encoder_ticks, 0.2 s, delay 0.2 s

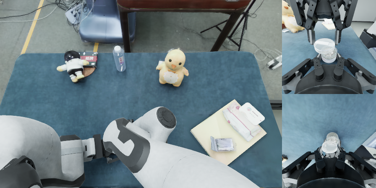R joints 21 8 14 -149 63 156 11, 356 30 81, -6 43 -90, -98 -17 -2, 56. L joints -13 25 7 -153 -105 116 131, 341 43 19, 16 -87 -48, -98 -18 1, 54. Camera 245 -33 851, 39 -1 -92, -2 -100 0
2288,2136,2202,356,2762,3823,2172,56,1902,2330,2123,308,851,3371,3539,54

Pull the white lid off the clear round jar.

2290,2099,2193,331,2718,3800,2219,16,1900,2334,2121,310,848,3367,3543,14
